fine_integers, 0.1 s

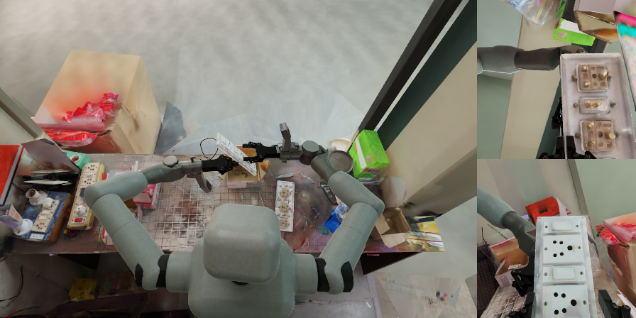R 485 -9 200, -5 100 4, 96 6 -27, 70. L 439 26 192, 9 -99 7, 95 6 -29, 2. Camera -122 2 1182, 51 2 -86, 2 -100 0
48525,-936,20023,-12626,-10060,-9875,7020,43866,2632,19237,9370,13918,-14028,236

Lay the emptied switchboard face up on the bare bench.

48230,-331,19353,-12643,-10066,-9828,7020,43888,2659,19223,9373,13913,-14041,0
